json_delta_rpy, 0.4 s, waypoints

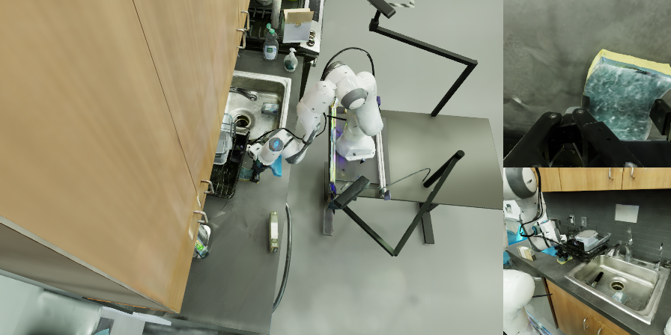R 530 237 141, 30 -2 -95, 4 100 -1, 59. Camera 508 1063 1856, 1 -45 -89, -100 -4 1

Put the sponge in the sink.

{"arm": {"position": {"x": -14.4, "y": -6.3, "z": 26.5}, "rotation": {"roll": 0.4, "pitch": 0.6, "yaw": -2.3}, "grip": 0.20}}
